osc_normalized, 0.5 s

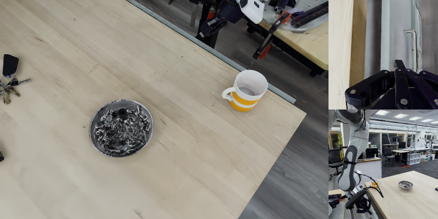R 302 -13 -46, 52 -37 -77, -85 -11 -52, 0. Camera 759 337 548, -30 -35 -89, -75 66 -1

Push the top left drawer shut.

[0.102, 0.015, 0.009, 0.002, -0.050, 0.008, 1.00]
